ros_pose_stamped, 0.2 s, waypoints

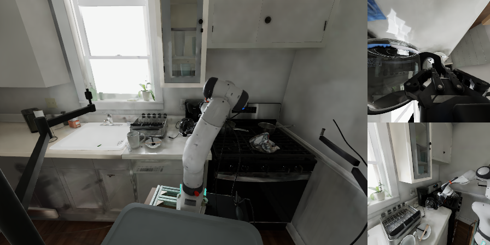R 461 140 127, -2 87 -50, -99 4 11, 22. Camera -655 -66 705, 90 17 -39, 18 -98 0
pose: {position: {x: 0.4613, y: 0.1397, z: 0.1271}, orientation: {x: -0.580, y: 0.642, z: 0.380, w: 0.326}}
gripper: {position: 0.0224}

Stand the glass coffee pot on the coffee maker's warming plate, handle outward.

pose: {position: {x: 0.4684, y: 0.1401, z: 0.1370}, orientation: {x: -0.587, y: 0.634, z: 0.381, w: 0.329}}
gripper: {position: 0.0000}
